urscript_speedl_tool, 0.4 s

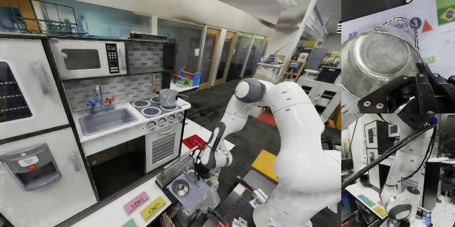R 248 838 613, -18 98 -10, 47 0 -88, 4. Camera 907, 3 48 88, 100 -6 0

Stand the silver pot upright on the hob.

speedl(in_tool([-0.027, 0.017, -0.081, 0.00, 0.00, 0.03]), a=5)
rq_move(255)
